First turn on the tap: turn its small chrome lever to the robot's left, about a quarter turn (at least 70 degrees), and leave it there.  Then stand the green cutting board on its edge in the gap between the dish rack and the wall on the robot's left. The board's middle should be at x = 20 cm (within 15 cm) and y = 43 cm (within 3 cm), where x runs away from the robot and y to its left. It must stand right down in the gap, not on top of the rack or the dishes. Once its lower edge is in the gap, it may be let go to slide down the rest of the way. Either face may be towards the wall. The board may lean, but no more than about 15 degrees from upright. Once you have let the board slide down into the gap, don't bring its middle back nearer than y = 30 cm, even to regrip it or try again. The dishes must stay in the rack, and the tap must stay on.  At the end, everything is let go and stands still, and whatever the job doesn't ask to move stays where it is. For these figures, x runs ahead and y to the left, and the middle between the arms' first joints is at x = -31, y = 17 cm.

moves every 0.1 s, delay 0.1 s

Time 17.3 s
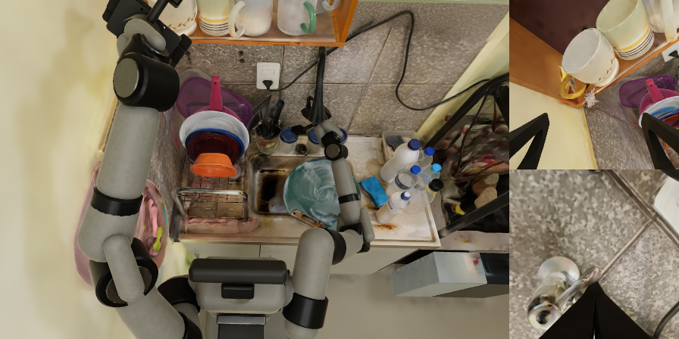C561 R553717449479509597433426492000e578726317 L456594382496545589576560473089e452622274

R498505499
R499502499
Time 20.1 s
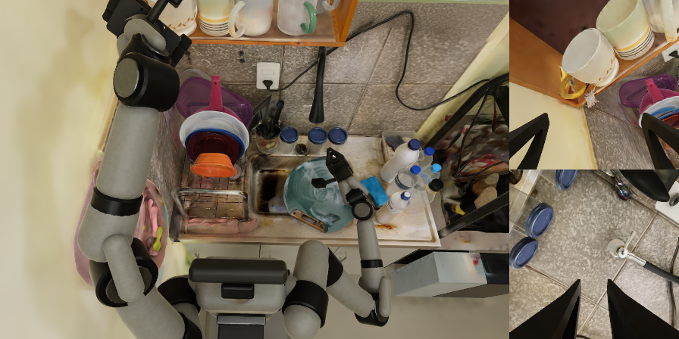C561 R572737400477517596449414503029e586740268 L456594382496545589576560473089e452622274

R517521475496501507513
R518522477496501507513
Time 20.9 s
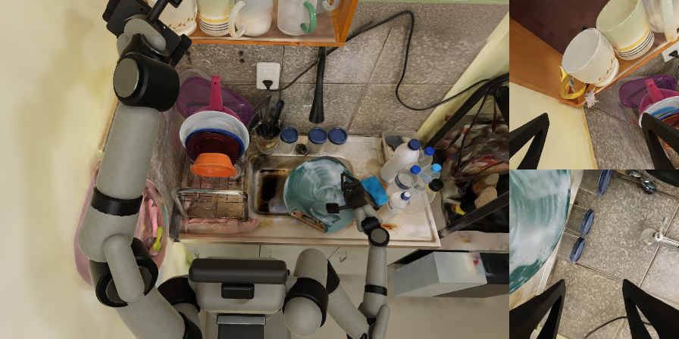C561 R587754381476524594465408515058e579743253 L456594382496545589576560473089e452622274

R520521477494499505500e493504495
R520521478494498505500
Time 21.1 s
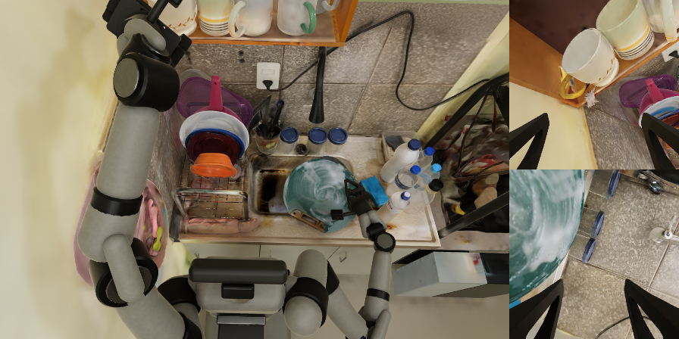C561 R590759376474527593467407518061e578743252 L456594382496545589576560473089e452622274

R519521478493497504500
R518520478493497503500
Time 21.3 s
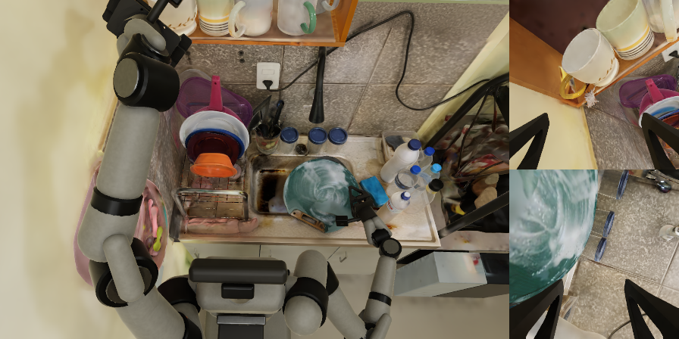C561 R595764371472531591471407523061e578743251 L456594382496545589576560473089e452622274

R517519479493496503500e503499503
R518520478492495503500e503500507
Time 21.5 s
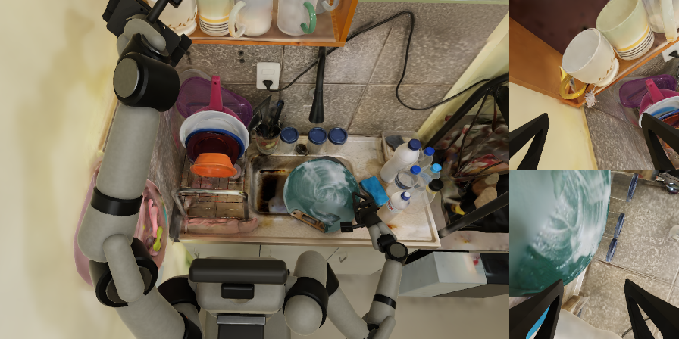C561 R598769367469535588472408527061e579742250 L456594382496545589576560473089e452622274

R518516482494496503500
R513507491497498501500
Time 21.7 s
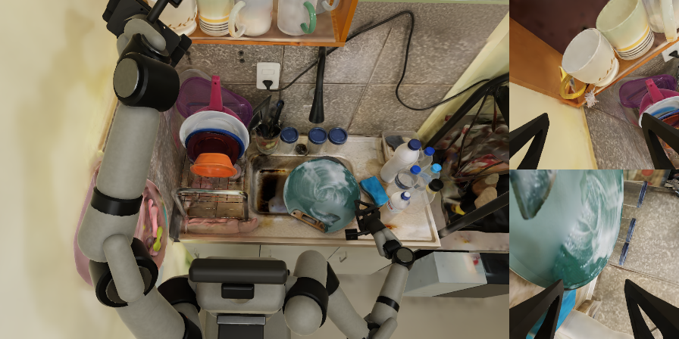C561 R601774361465539585475409532061e580742251 L456594382496545589576560473089e452622274

R509506493497498500500
R507507492497497501500
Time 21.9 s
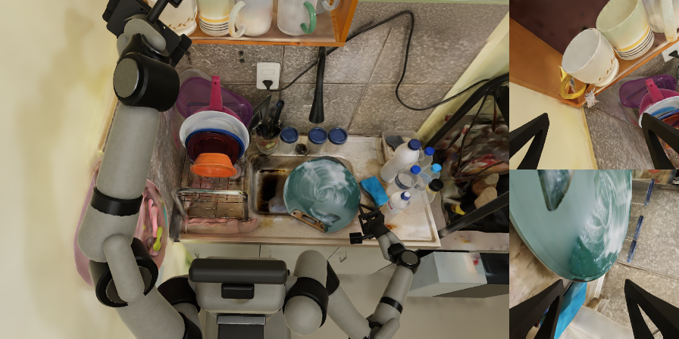C561 R604776359464541584475409534061e581741252 L456594382496545589576560473089e452622274

R509508491497497501500e501502509
R506506494497497501500e499504509
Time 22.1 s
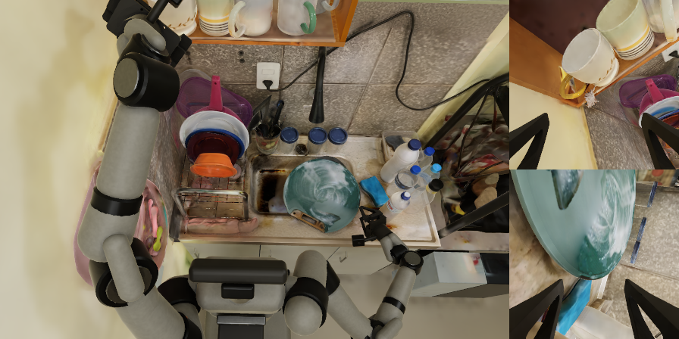C561 R606778357463544582475410536061e582740253 L456594382496545589576560473089e452622274

R504502498
R504504497499499501500
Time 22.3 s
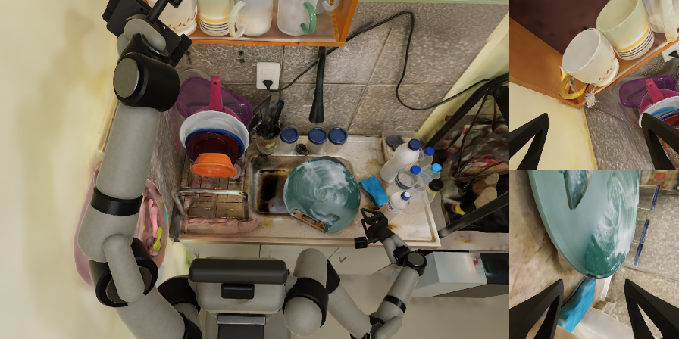C561 R607779355461545581475411537061e582741254 L456594382496545589576560473089e452622274

R502504496498499501500
R502504497
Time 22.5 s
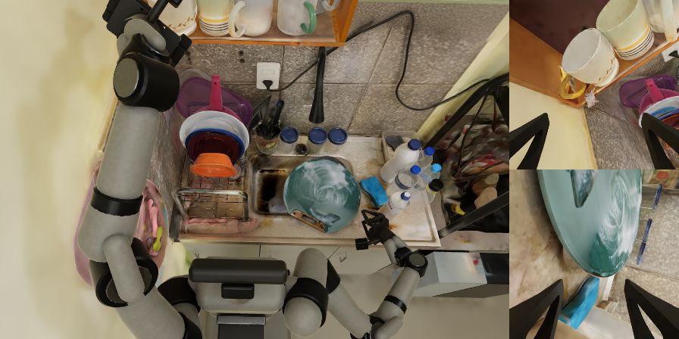C561 R608780354461545580475411538061e582741255 L456594382496545589576560473089e452622274

R502503497498498501500
R503503497
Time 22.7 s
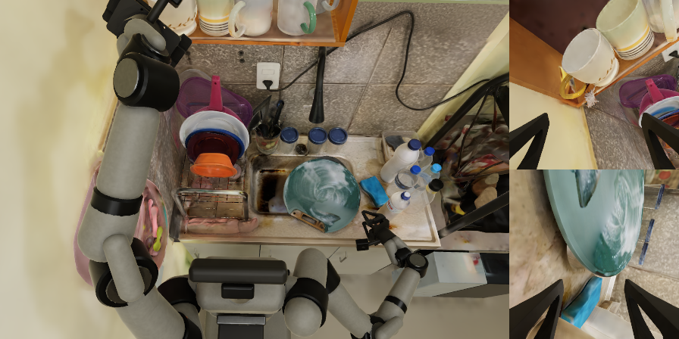C561 R608781353461546580476411539061e582740255 L456594382496545589576560473089e452622274

Re500501505
R499497502
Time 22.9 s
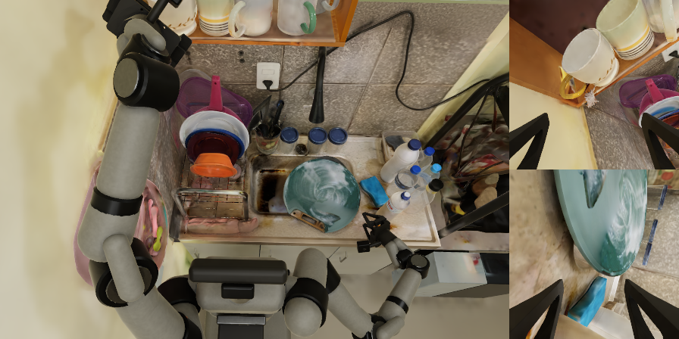C561 R609782352460547579476412540061e583740255 L456594382496545589576560473089e452622274

R500497502
hold
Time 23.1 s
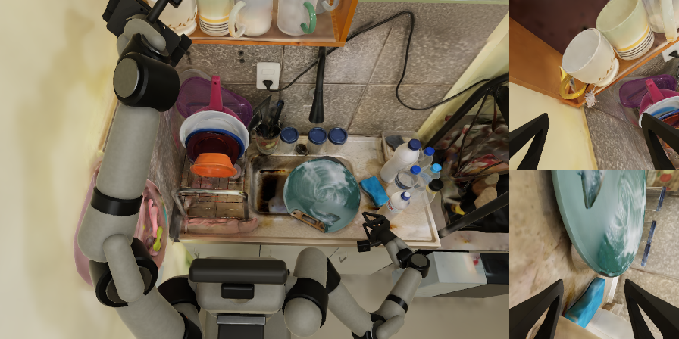C561 R609782353459546579476411540061e583740256 L456594382496545589576560473089e452622274

hold
R500498501
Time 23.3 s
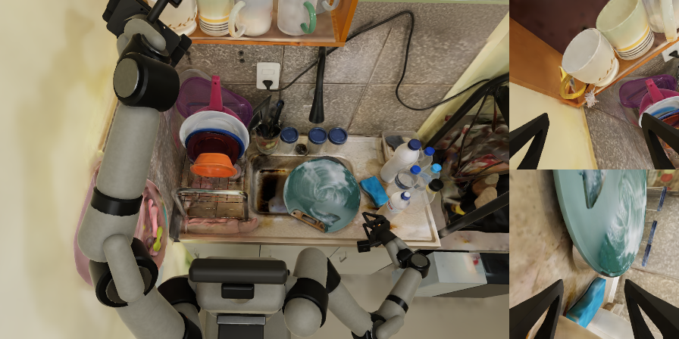C561 R609782353459547578476412540061e583740256 L456594382496545589576560473089e452622274

hold
hold
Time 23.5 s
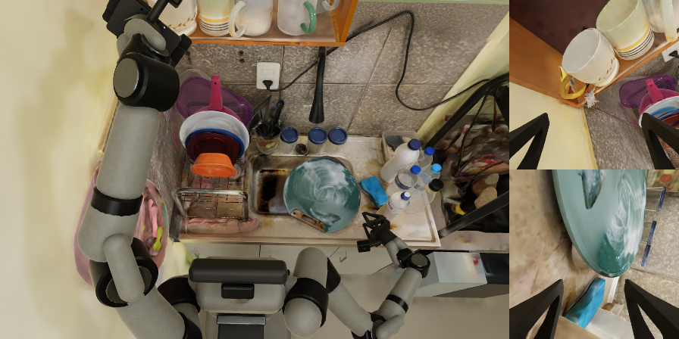C561 R609782353459547578476412540061e583740256 L456594382496545589576560473089e452622274

hold
R496506511
R492513522
R489514528501499499500
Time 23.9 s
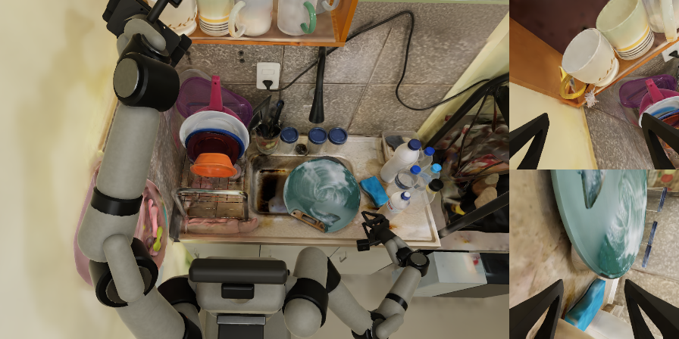C561 R607784355458547578475412540061e583741258 L456594382496545589576560473089e452622274

R492509528
R491504527
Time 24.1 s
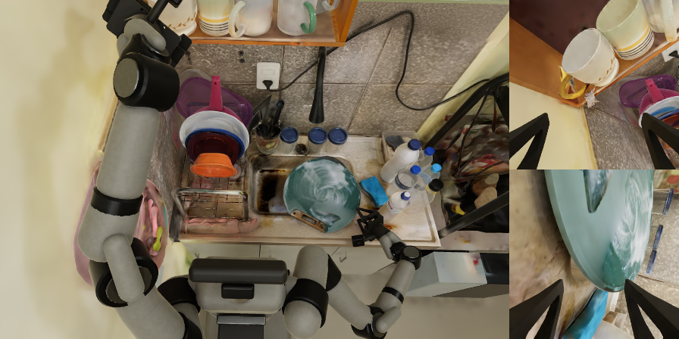C561 R605787360458547577475412540061e583741262 L456594382496545589576560473089e452622274

R490503525
R490504521
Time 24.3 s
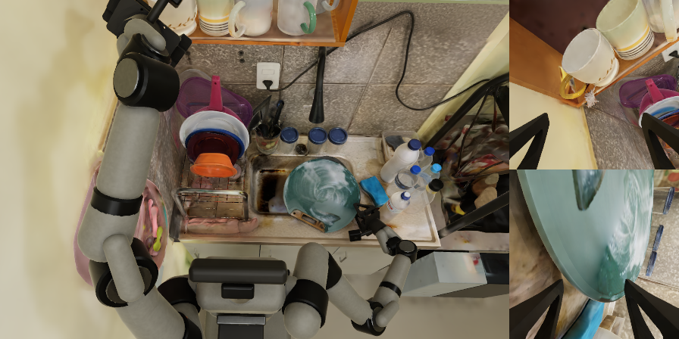C561 R603788365458546578475411539061e584742265 L456594382496545589576560473089e452622274

R490503520
R495500512500501500480
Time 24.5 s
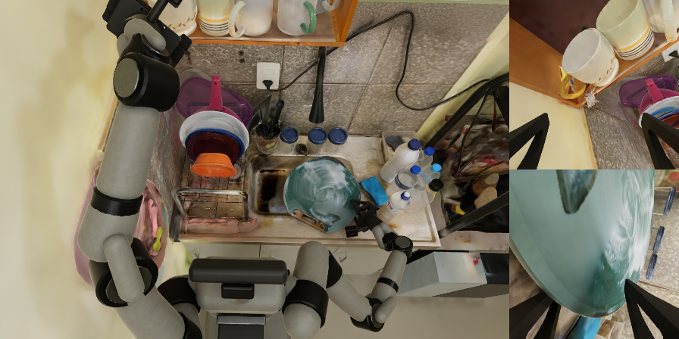C561 R601788369458546578475411539061e583742267 L456594382496545589576560473089e452622274

R499497505500501500480
R501492502502501501472
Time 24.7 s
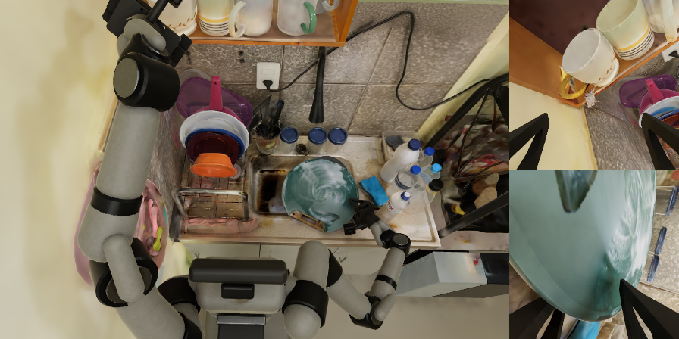C561 R600789371458547578474412540045e583743268 L456594382496545589576560473089e452622274

R501488501503501502483
R500479501505500503468
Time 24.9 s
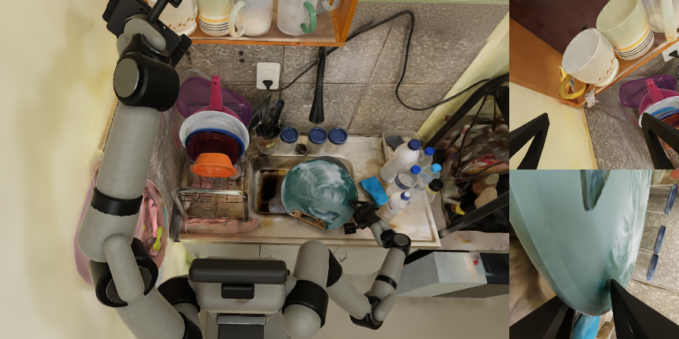C561 R601787372458545579476411538028e583743268 L456594382496545589576560473089e452622274

R499476499506500504476
R500472498506501504482
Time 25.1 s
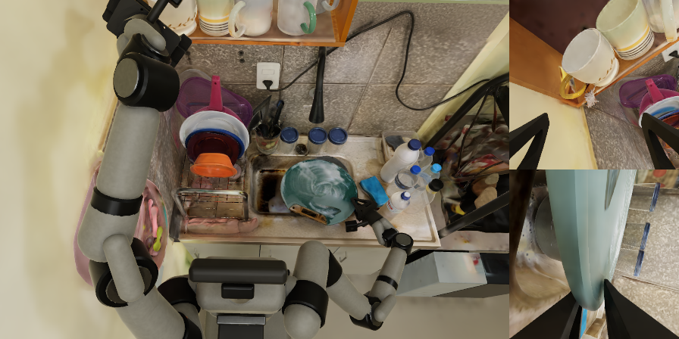C561 R601780373457539581478408533017e583743267 L456594382496545589576560473089e452622274

R499472496506500505487
R500466496505500504490
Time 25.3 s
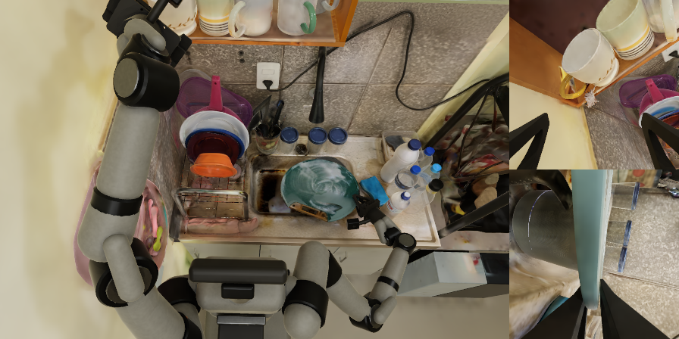C561 R600773373456533583482406527010e583743266 L456594382496545589576560473089e452622274

R500460496504501503492
R499470499504500502493
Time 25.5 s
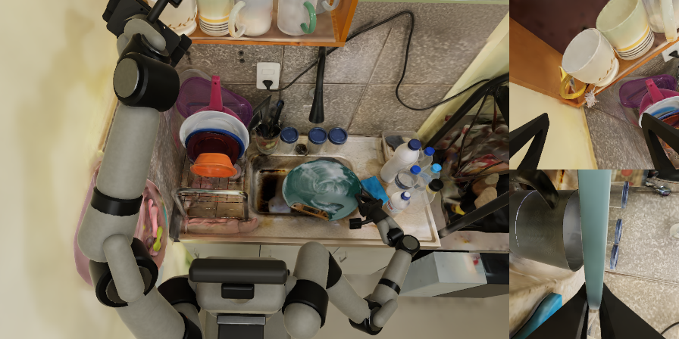C561 R601768372456531584484405527008e583743264 L456594382496545589576560473089e452622274

R498484502504499502493
R499492502
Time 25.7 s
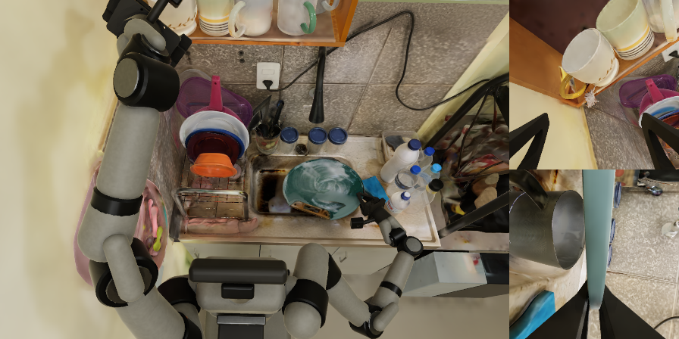C561 R601765371456530585485405526008e582742263 L456594382496545589576560473089e452622274

R498491502503500501493
R498492503503500501493
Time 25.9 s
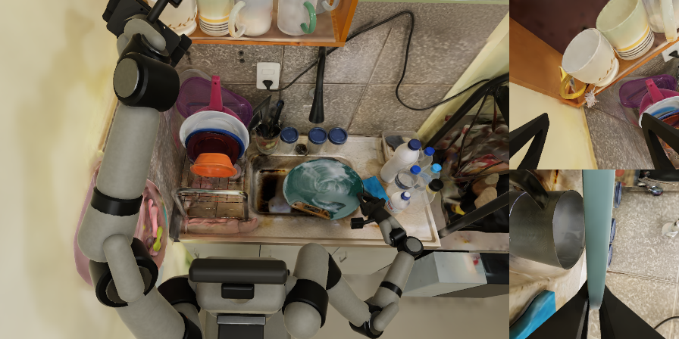C561 R601765371456530585485405526008e583742263 L456594382496545589576560473089e452622274

R498492503503500501493
R500493502
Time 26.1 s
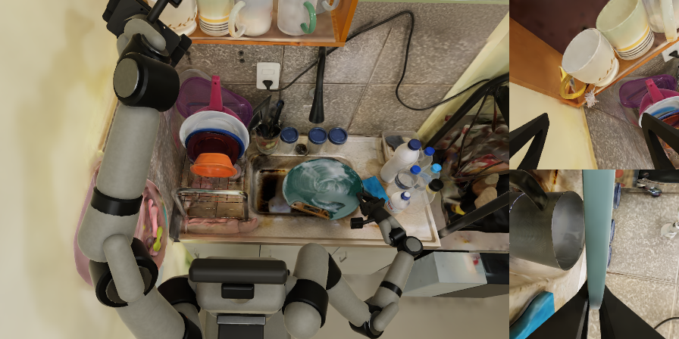C561 R600764371455529585485404525008e583742263 L456594382496545589576560473089e452622274

R500495502
R500495502
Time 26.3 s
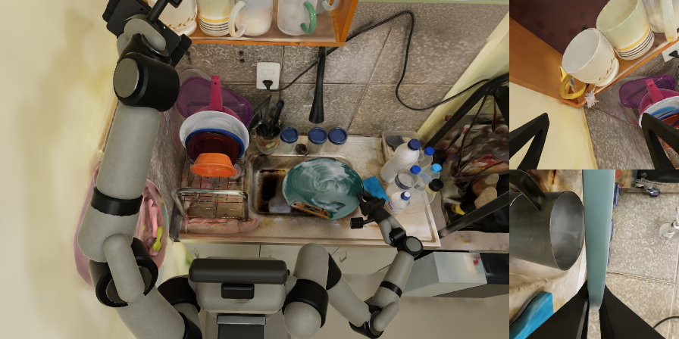C561 R600764371455528585485404524008e583742263 L456594382496545589576560473089e452622274

R500496501
R501498501
